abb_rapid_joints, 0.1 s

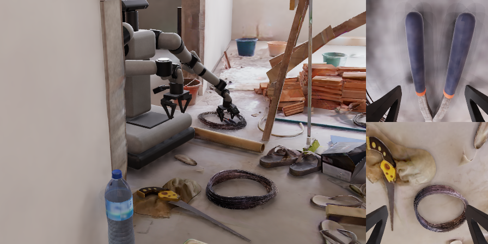R joints -34 66 -31 -125 -20 -53 -91, 356 -175 332, -1 1 -100, 0 100 1, 89. L joints 6 62 -2 -46 -7 7 -49, 164 675 17, -5 11 -99, -50 -86 -7, 75. Camera 1239 -1474 866, -52 79 -34, 84 55 0
T_ROB_R: MoveAbsJ [-34.3,66.2,-31.3,-124.8,-20.4,-52.5,-90.9], vmax, fine, tool0;
T_ROB_R: g_MoveTo 89.2;
T_ROB_L: MoveAbsJ [5.8,61.9,-2.2,-46.3,-7.3,7.4,-49.2], vmax, fine, tool0;
T_ROB_L: g_MoveTo 74.7;

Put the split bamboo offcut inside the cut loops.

T_ROB_R: MoveAbsJ [-34.7,66.0,-31.5,-125.0,-20.1,-52.2,-91.3], vmax, fine, tool0;
T_ROB_L: MoveAbsJ [5.8,62.3,-2.7,-46.7,-6.6,7.8,-49.0], vmax, fine, tool0;
T_ROB_L: g_MoveTo 76.2;
